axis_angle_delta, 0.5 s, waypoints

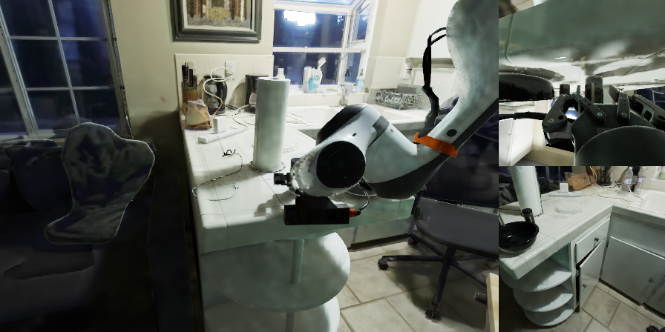R 600 -13 32, 55 -67 -49, 77 64 -1, 70. Camera 295 575 341, 58 -72 -38, -78 -63 1

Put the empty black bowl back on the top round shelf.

position: -3.4 3.3 7.8; rotation: 0.92 0.35 0.17 1.8; gripper: 7.0
